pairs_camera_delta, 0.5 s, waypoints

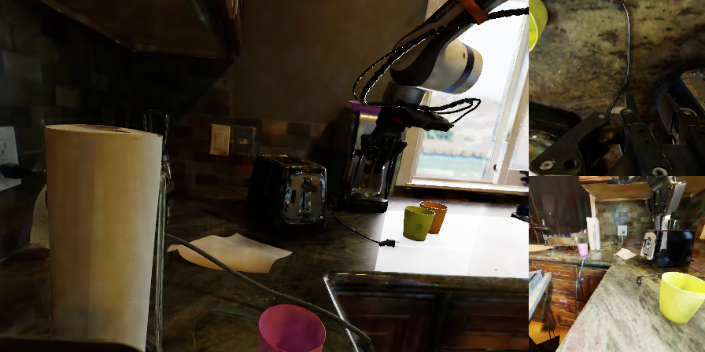R 288 -18 764, -22 90 39, -91 -5 -40, 28. Camera 314, 8 -97 -21

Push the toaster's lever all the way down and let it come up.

position x=-125 y=-34 z=-59 rotation rx=+6.6 ry=-1.4 rz=-1.1 grip=-1
